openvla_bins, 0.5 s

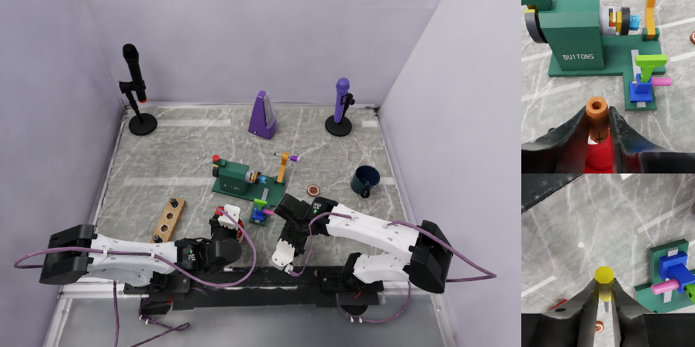R 87 200 908, -30 57 76, -88 -48 1, 15. L -88 132 875, 23 -69 69, 97 25 -6, 22. Camera 978, 3 -51 -86

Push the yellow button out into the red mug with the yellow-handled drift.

112 108 112 85 119 187 0 128 128 128 128 128 128 0
